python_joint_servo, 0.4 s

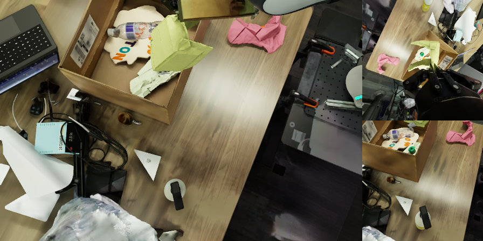R joints 30 8 -8 -89 0 109 75, 612 249 518, 18 8 -98, 80 57 19, 9. Camera 467 595 1153, 7 -18 -98, -91 -41 1
arm.servo_j([0.515, 0.147, -0.133, -1.549, 0.007, 1.904, 1.315])
arm.gripper.move(0.009)

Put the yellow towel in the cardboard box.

arm.servo_j([0.500, 0.312, -0.143, -1.345, 0.027, 1.969, 1.376])
arm.gripper.move(0.000)
